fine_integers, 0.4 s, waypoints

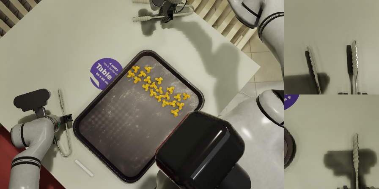R 404 -361 32, 16 14 -98, 77 -63 3, 30. L 415 162 31, 17 -12 -98, -59 -81 0, 27. Camera 142 55 1017, 12 -14 -98, -75 -66 0
40426,-36140,3227,-27706,-13173,-3117,3021,41539,16174,3106,29148,-9479,3089,2747

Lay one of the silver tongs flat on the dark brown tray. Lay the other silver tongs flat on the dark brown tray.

40615,-35995,2083,-27703,-13206,-3085,3046,41442,15778,1875,29085,-9505,3038,2750
